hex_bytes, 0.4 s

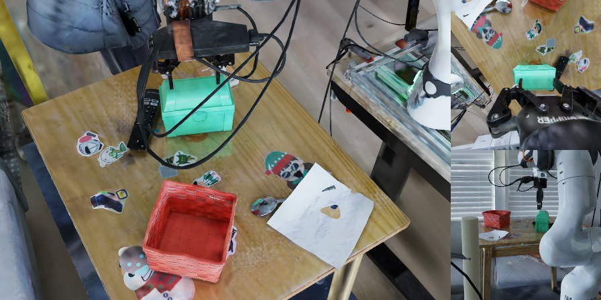R -52 659 680, 1 100 0, -99 1 -14, 79. Camera 783, 0 78 62, 100 -1 0

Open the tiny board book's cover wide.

43F6518B97FB80552A000
